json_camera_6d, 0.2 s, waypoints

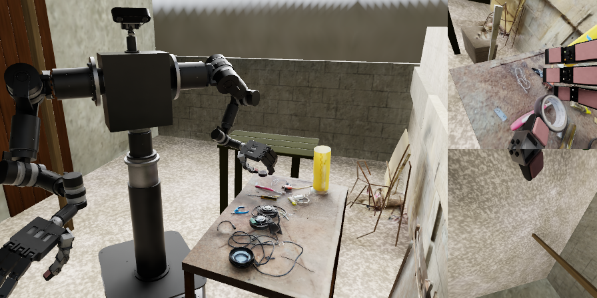R -607 418 1074, 46 80 -38, -83 23 -51, 117, tips -37 84 167, 68 210 227, 66 239 203, 64 257 170. L 227 129 1983, 2 92 -38, -100 4 3, 45, tips -22 -98 157, -18 -158 170, -37 -163 134, -36 -181 106. Base. Camera 906, 0 -94 -34
{"right": {"position": [-0.607, 0.418, 1.074], "rotation": [0.321, -0.551, -0.770, -0.830, 0.227, -0.509], "gripper": 0.117, "thumb": [-0.037, 0.084, 0.167], "index": [0.068, 0.210, 0.227], "middle": [0.066, 0.239, 0.203], "ring": [0.064, 0.257, 0.170]}, "left": {"position": [0.227, 0.129, 1.983], "rotation": [-0.042, -0.383, -0.923, -0.999, 0.035, 0.031], "gripper": 0.045, "thumb": [-0.022, -0.098, 0.157], "index": [-0.018, -0.158, 0.170], "middle": [-0.037, -0.163, 0.134], "ring": [-0.036, -0.181, 0.106]}, "base": [0.000, 0.000, 0.000]}

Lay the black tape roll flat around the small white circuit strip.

{"right": {"position": [-0.607, 0.418, 1.074], "rotation": [0.322, -0.551, -0.770, -0.830, 0.227, -0.509], "gripper": 0.117, "thumb": [-0.037, 0.084, 0.167], "index": [0.068, 0.210, 0.227], "middle": [0.065, 0.239, 0.203], "ring": [0.064, 0.257, 0.170]}, "left": {"position": [0.221, 0.145, 2.013], "rotation": [-0.037, -0.375, -0.926, -0.999, 0.041, 0.023], "gripper": 0.044, "thumb": [-0.022, -0.098, 0.157], "index": [-0.018, -0.158, 0.170], "middle": [-0.037, -0.163, 0.134], "ring": [-0.036, -0.181, 0.106]}, "base": [0.000, 0.000, 0.000]}
